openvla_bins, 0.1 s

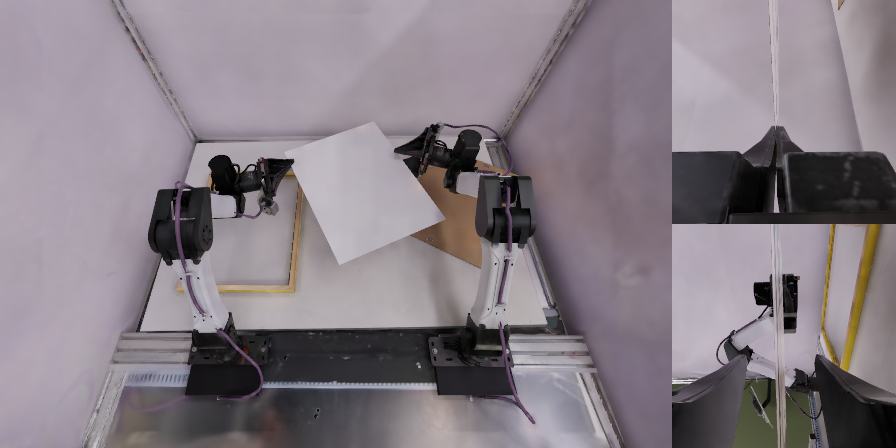R 180 -195 891, -95 -26 18, 2 52 85, 56. L -133 -172 886, 98 -20 8, 3 50 86, 1. Camera 856, -3 -51 -86

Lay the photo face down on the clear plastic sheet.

128 128 128 128 128 128 165 128 128 128 128 128 128 0
